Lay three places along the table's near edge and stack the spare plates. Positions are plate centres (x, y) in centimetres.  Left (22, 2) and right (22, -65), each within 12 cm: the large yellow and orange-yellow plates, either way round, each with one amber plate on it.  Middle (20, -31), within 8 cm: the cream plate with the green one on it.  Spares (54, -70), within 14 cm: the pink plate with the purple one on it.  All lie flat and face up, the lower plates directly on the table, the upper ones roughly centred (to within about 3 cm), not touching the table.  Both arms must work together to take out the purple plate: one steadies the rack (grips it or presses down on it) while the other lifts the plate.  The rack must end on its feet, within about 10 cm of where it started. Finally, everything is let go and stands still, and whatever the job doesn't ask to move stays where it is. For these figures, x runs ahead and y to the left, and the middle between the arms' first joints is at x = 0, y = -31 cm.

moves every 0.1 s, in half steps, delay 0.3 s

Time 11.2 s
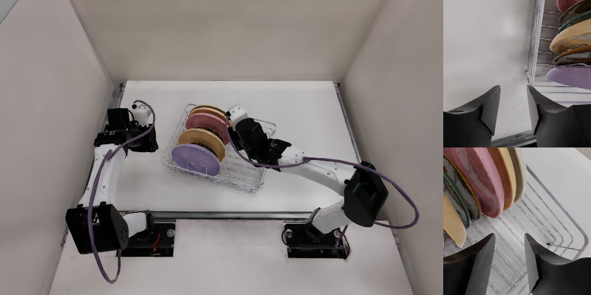C561 R516694374468551580584475549037 L437700365523578558597484483034

R471472525514494495500 L525486529510512483500
R472472524512494497500 L522488526510510483500
R470470523513494498500 L521488524512510485500
R471470522513496498500 L518486524511510488500
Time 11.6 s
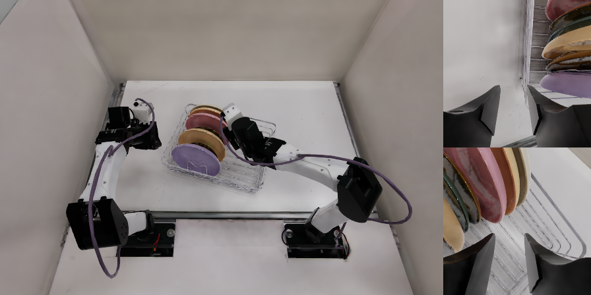C561 R513695376468551580581471551037 L439700367529575559596480479034

R475468517513496501500 L515488519509508489500
R478466515511498502500 L512490514506506491500
R483464514511500505500 L510488510507504493500
R485462513509500506500 L507488510507504493500
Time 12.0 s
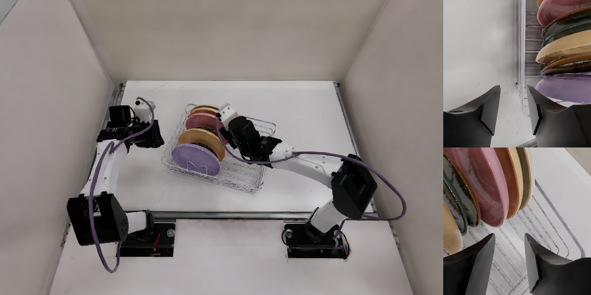C561 R511696378468551580578466553037 L442700370535572559593475474034

R485464513509500506500 L507488510507504493500
R485466513509500506500 L506488508506504494500
R488472511508500504500 L503490508506502494500
R493484507505502504500 L502492506
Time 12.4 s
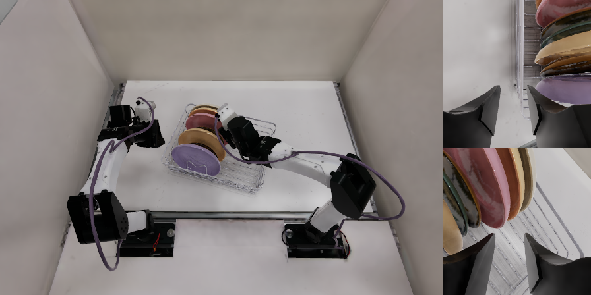C561 R511696378468551580577465553037 L442700370537572559593474473034

R498494504 L499494506
L497498502
L497498499
L497500499
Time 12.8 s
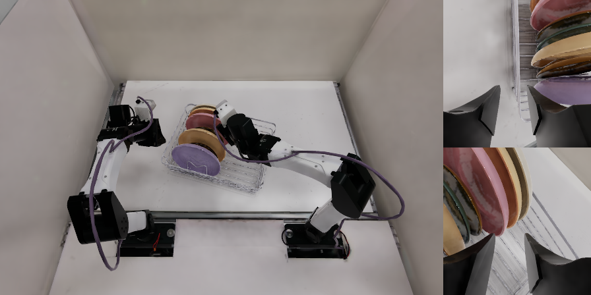C561 R509692380466547581578465553037 L443699371540569560592472471034

hold
hold
R491508504 L504512495
R481518511 L509524492498496501500
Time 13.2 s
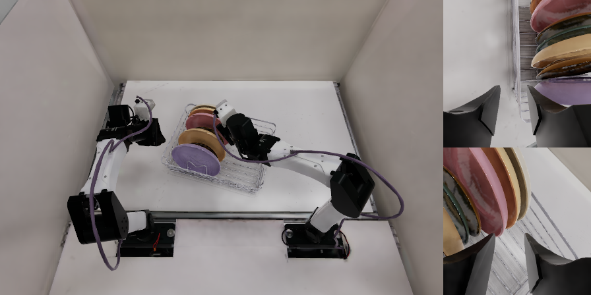C561 R509692380467547582578465552037 L443699371540569561592472471034

R475524517 L514536488
R477526520 L519542485
R483520521 L517534489502496503500
R487510523 L514528495506496506500
R489506527 L510524500506494506500
R492508527 L508522504506496506500
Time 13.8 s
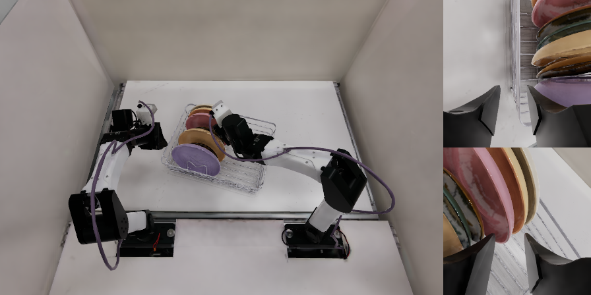C561 R506696382467548581577464552037 L445704370541570559591470473034

R495506521498498501488 L506522506504496507500
R500506517498498501488 L506522506504496507500
R502502513503506498484 L508526504502496506500
R502502511509512496491 L508530504501498504500
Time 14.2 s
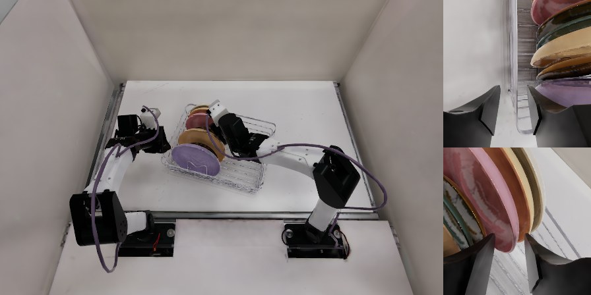C561 R503697385467547582578465552035 L447708369540569560592470474034

R505504511513520494490 L505526504
R508504512516526492495 L501520502
R506500508513520494484 L502514499499498506500
R507496507509514496487 L501512497499498506500
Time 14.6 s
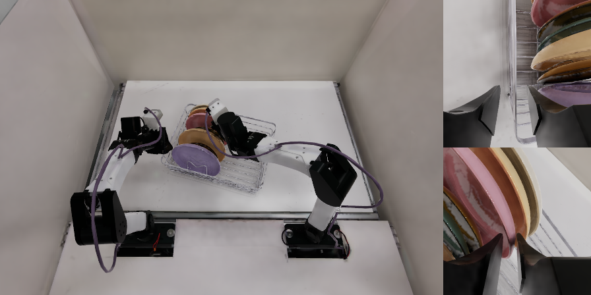C561 R503698387470546584580463548017 L448711370540568561592470473034

R506496506504508499493 L501512497499498506500
R502498503503504501496 L499512496499498506500
R502498503501502502496 L499512496
R502498503 L498506497
